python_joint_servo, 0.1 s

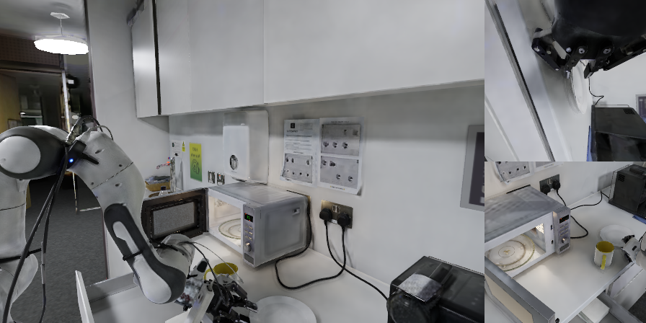R joints -40 8 4 -141 -156 146 76, 464 -376 29, 56 -69 -45, 28 -35 89, 38. Camera -100 -763 561, 80 59 -13, 59 -81 0
arm.servo_j([-0.696, 0.139, 0.069, -2.454, -2.715, 2.555, 1.327])
arm.gripper.move(0.038)

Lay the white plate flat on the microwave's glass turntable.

arm.servo_j([-0.702, 0.171, 0.061, -2.413, -2.720, 2.586, 1.323])
